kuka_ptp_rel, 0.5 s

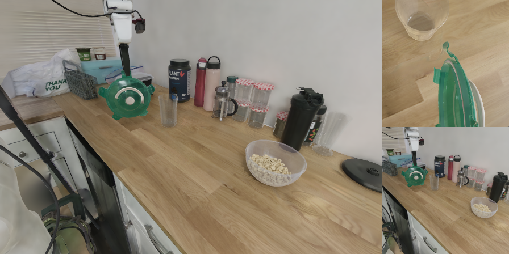R joints -5 -13 35 -111 2 93 99, 399 243 255, -9 -13 -99, -40 -90 16, 9. Camera 83 -343 394, 65 58 -49, 68 -74 3

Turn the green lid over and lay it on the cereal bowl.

PTP_REL {A1 -1.21, A2 -2.36, A3 -4.92, A4 -0.82, A5 -0.73, A6 -0.10, A7 -10.34}
GRIP(0.0)
